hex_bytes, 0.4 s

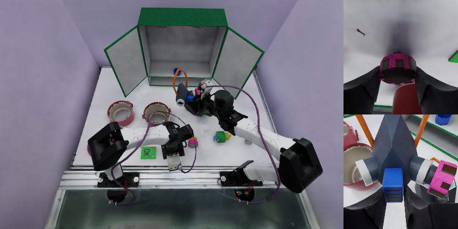R 94 658 447, -66 28 70, 74 10 66, 24. L -6 816 278, 2 100 3, -98 3 -18, 52. Camera 850, 0 87 49, 100 0 0

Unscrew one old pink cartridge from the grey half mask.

800800800800800800FFF806802801800800800DCF
